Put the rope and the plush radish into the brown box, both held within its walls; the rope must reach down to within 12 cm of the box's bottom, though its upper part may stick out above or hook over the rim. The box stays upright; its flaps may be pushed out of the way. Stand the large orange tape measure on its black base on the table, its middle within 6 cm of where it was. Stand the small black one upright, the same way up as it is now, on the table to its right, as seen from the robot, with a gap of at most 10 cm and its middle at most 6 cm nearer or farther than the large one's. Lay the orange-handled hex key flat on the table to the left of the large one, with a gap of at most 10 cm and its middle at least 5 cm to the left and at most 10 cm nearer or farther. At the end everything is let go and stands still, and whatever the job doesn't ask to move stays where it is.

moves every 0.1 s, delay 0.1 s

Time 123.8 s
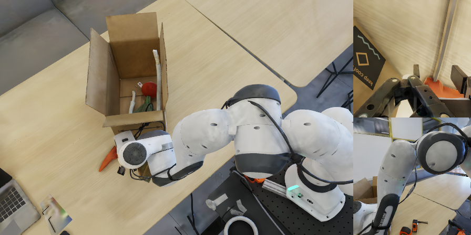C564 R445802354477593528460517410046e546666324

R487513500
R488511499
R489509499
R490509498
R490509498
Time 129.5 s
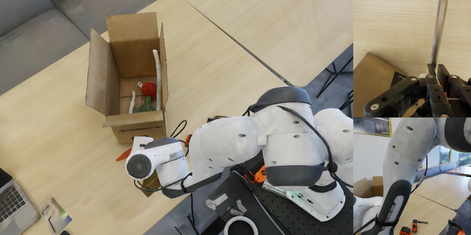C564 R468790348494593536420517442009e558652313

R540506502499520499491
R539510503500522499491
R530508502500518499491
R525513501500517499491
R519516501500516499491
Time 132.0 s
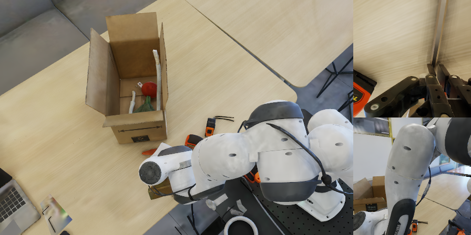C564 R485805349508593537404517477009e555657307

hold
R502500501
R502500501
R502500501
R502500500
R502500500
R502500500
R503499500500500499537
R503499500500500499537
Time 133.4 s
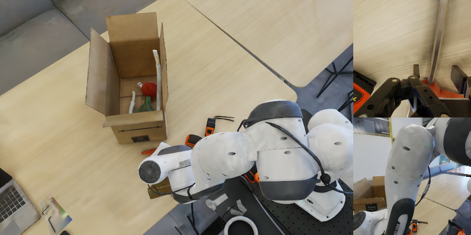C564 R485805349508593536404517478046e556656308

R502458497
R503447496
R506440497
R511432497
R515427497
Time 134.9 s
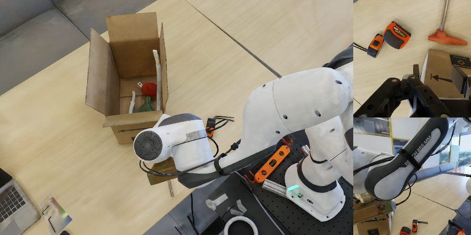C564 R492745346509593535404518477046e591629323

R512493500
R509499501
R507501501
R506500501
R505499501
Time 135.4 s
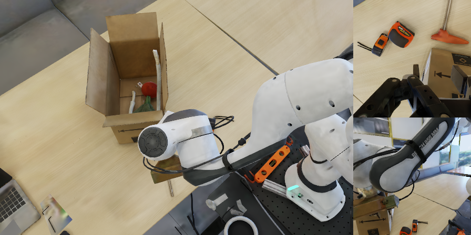C564 R494743346509593536404518477046e595628326

R503498501
R502498501
R501498501
hold
hold
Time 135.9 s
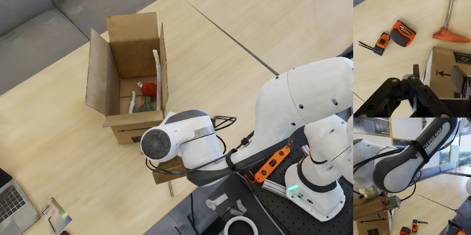C564 R495743346508593536404517478046e597628327

hold
hold
hold
hold
hold
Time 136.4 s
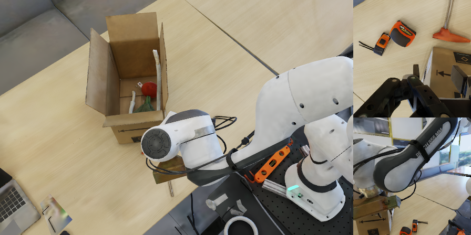C564 R495743346508593536404517478046e597628327

hold
hold
hold
hold
hold
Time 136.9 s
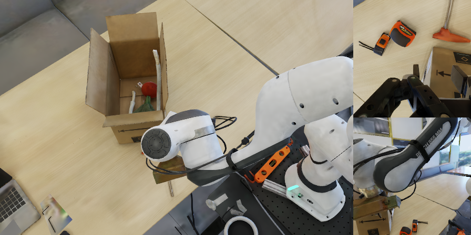C564 R495743346508593536404517478046e597628327

hold
hold
hold
hold
hold
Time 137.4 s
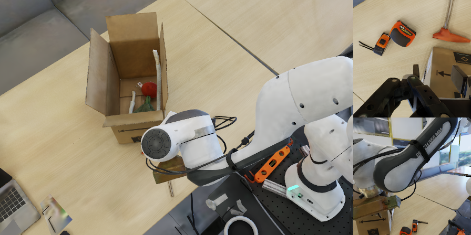C564 R495743346508593536404517478046e597628327

done
